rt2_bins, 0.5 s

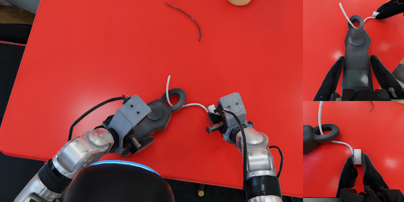R 353 -171 748, 65 38 -66, 49 -87 -1, 18. L 283 17 764, 53 -50 -68, -68 -74 1, 67. Camera -3 10 1590, 40 -2 -92, 12 -99 7

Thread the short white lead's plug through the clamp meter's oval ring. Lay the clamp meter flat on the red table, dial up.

0 128 128 128 128 128 128 255 128 128 128 128 128 128 173
